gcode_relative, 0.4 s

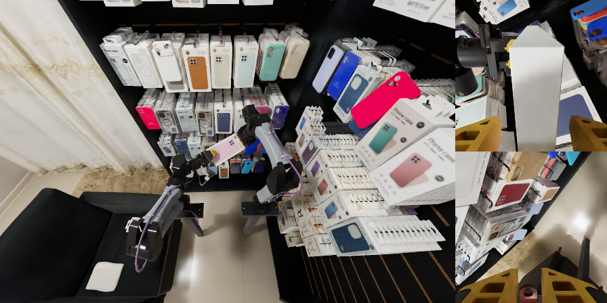R 299 -119 551, 38 18 -91, -75 -52 -41, 13. L 208 38 549, 52 -85 3, 37 19 -91, 47. Camera -256 -7 1181, 61 -3 -80, -4 -100 2

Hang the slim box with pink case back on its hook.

T1 G91 G1 X0.0 Y0.0 Z0.0 A-0.3 B-0.2 C0.3 S2.4
T2 G91 G1 X-20.6 Y17.3 Z-5.6 A-0.1 B1.8 C-3.5 S47.8
